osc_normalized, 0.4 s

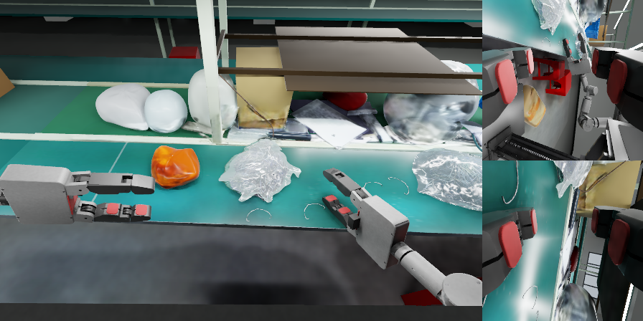R 646 -318 70, 91 29 -30, 27 15 95, 106. L 494 261 208, 19 -93 -33, 1 -33 94, 106. Base. Head 0 46. Camera 137 1 741, 69 0 -72, 1 -100 0

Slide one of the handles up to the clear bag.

[-0.028, 0.041, 0.007, -0.003, -0.002, -0.162, -1.00, 0.000, 0.000, 0.000, 0.000, 0.000, 0.000, -1.00, 0.000, 0.000, 0.000, 0.000, 0.000]
